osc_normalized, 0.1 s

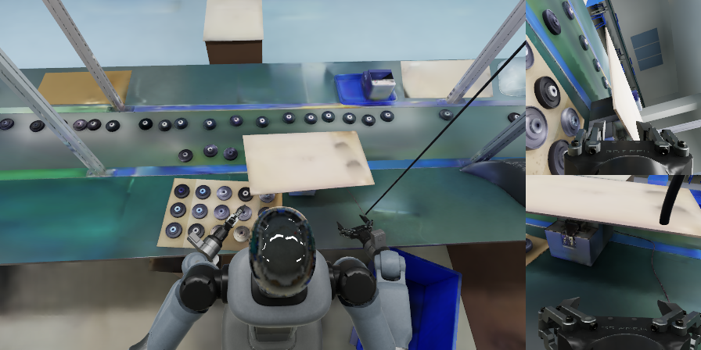R 303 -335 108, 79 21 -58, 27 -96 1, 103. L 339 118 170, 81 -57 -15, -6 -34 94, 44. Camera -126 36 1298, 48 -1 -88, -3 -100 -1

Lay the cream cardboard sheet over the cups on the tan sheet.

[0.000, 0.000, 0.000, 0.000, 0.000, 0.000, -1.00, 0.040, -0.133, -0.027, -0.096, 0.023, 0.019, 0.16]
